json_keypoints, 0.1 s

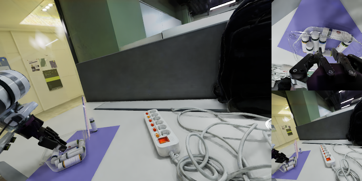R 378 214 53, 41 -28 -87, 50 86 -4, 31. Camera 150 -324 323, 82 52 -23, 48 -85 -22
{"arm": {"points": [328.4, 247.9, 156.5, 365.2, 192.0, 53.6, 391.0, 236.3, 51.5]}}

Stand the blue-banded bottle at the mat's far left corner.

{"arm": {"points": [330.2, 247.5, 144.0, 367.3, 191.2, 41.4, 393.5, 236.2, 39.4]}}
